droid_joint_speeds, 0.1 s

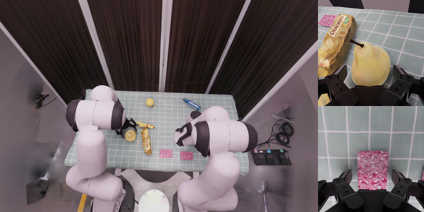R joints 1 15 4 -155 -7 170 51, 391 -208 12, 0 0 -100, -100 -8 1, 75. L joints -11 26 17 -132 -37 114 145, 364 194 31, -49 -49 -72, -48 84 -24, 85. Camera -94 -30 1222, 51 3 -86, 10 -99 2

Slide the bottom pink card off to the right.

[0.00, 0.00, 0.00, 0.00, 0.00, 0.00, 0.00, 0.15, 0.00, 0.00, 0.00, 0.00, 0.00, 0.00, 0.00, 0.00]
